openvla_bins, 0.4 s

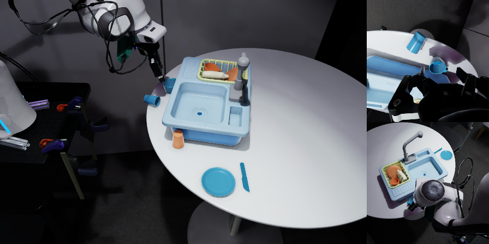R -82 -179 1046, 30 65 70, -15 -69 71, 84. Camera 686, 0 -72 -70

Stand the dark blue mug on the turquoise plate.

129 133 133 129 127 127 245
